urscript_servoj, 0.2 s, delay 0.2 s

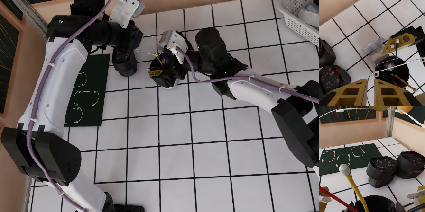R joints 40 133 94 26 -36 -8, 428 171 148, 24 95 -19, 97 -25 0, 93. L joints -5 104 103 -57 16 21, 448 215 229, 49 -31 -82, -53 -85 1, 4. Camera -10 -20 877, 36 22 -91, 8 -98 -20
servoj([0.6972, 2.3238, 1.6352, 0.4582, -0.6205, -0.1395]) # right
rq_move(0) # right
servoj([-0.0909, 1.8145, 1.7997, -0.9895, 0.2713, 0.3587]) # left
rq_move(245) # left

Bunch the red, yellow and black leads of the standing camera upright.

servoj([0.6994, 2.3305, 1.6401, 0.4584, -0.6132, -0.1344]) # right
rq_move(255) # left
